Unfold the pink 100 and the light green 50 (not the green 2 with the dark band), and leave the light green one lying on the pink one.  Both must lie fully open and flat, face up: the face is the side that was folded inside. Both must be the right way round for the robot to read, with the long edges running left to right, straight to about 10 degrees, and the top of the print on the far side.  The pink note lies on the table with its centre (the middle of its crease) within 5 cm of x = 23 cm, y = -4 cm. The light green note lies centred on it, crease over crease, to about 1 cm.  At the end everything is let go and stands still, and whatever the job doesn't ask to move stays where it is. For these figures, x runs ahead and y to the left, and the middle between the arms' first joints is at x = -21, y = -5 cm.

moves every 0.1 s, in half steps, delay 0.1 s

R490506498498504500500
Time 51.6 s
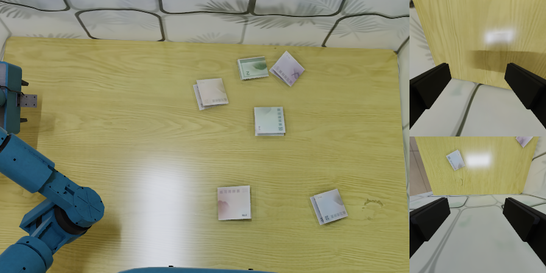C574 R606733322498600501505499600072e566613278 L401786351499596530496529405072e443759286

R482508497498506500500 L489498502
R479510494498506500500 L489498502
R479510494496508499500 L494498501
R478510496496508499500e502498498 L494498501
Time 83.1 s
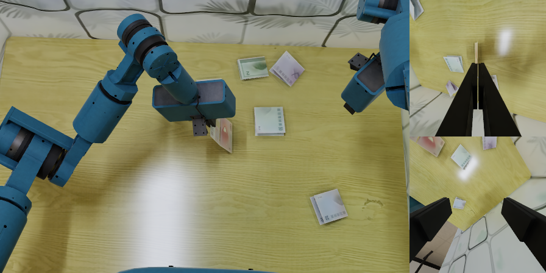C574 R578739338498600499573502568068e561619281 L507776336529596498404529502001e434747306

L488520502
L486524502
L490518500
L488518500
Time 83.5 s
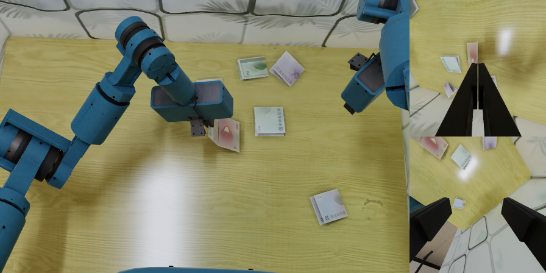C574 R578739338498600499573502568068e561619281 L506779337529596498404529502001e432749306

L484520499
L484520499
L488524500e478510498
L490526500e478510496
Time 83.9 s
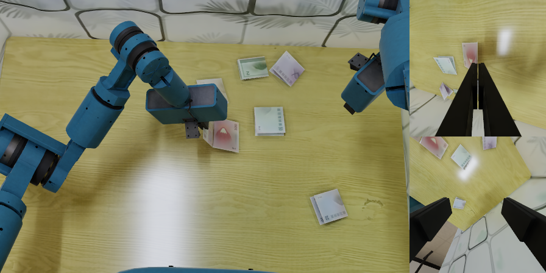C574 R578739338498600499573502568068e561619281 L503783337529596498404529503001e429751304

L488524502
L492526501
L496528499
L498522498
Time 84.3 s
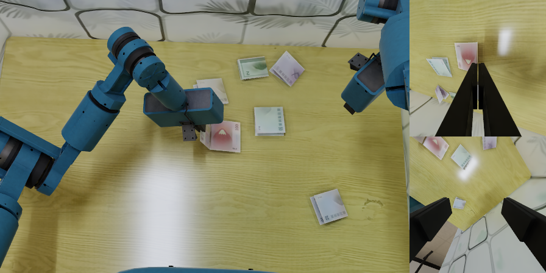C574 R578739338498600499573502568068e561619281 L502789337529596498404529503001e426754303

L500516500
L502516500
L500510500500502500523
L500502500500502500523
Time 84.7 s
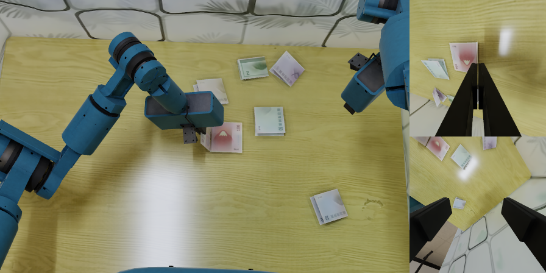C574 R578739338498600499573502568068e561619281 L502792336529596498404529503005e425755302

L500500500500500500515
hold
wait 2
L488500502501500504510
L475502502501500508510
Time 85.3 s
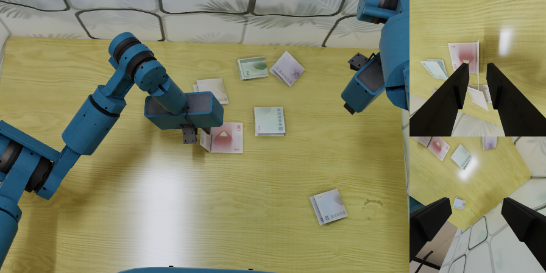C574 R578739338498600499573502568068e561619281 L501793336529596498404529503026e425755302

L475502502501500508500
L476506500501500508507
L474510500500500510507
L473512502500500510500
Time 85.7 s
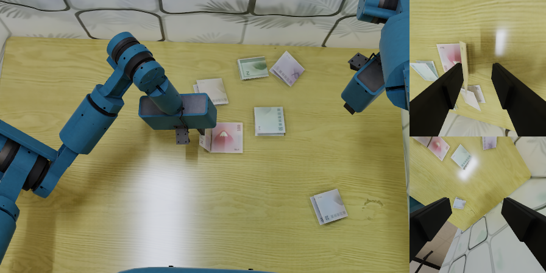C574 R578739338498600499573502568068e561619281 L496794336523597498403523504038e424755303

L486508502
L486512500501500506500
L480516501500500510500
L484514501501500508500
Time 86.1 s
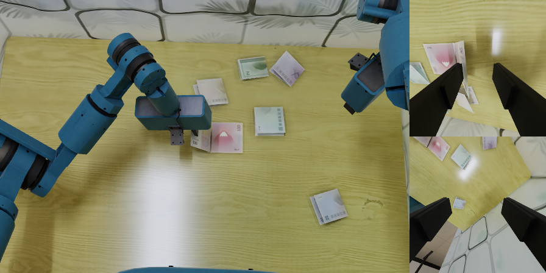C574 R578739338498600499573502568068e561619281 L493796336518598498402518504039e423755303

L488518500501500508500
L486524500500500512500
L492516501499500508500
L498482500500500502510
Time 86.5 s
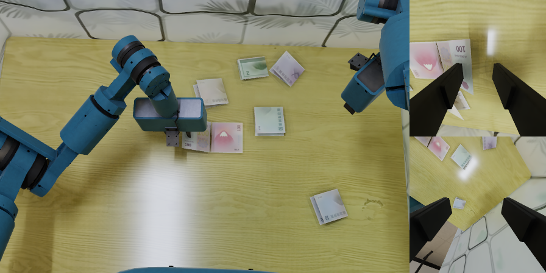C574 R578739338498600499573502568068e561619281 L488800337509600499401509503039e423754304

L500456500500500500510
L516426501502500500514
L530404501502500500510
L532396501500502500512
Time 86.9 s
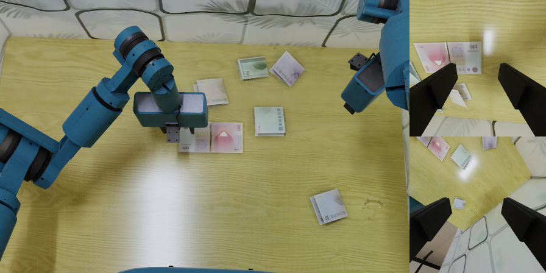C574 R578739338498600499573502568068e561619281 L489793337508600498400508503055e425751306

L526398502500500500508e549446524
L516440503e529472511
L508484499
hold
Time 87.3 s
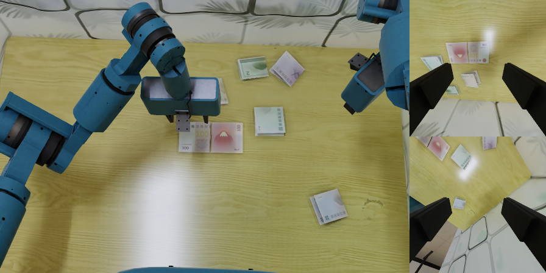C574 R578739338498600499573502568068e561619281 L495773337508600499400508504066e434740311

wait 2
L510506500506510503500
L520510501511520506500
L520512501511520506500
L522512502511518506500
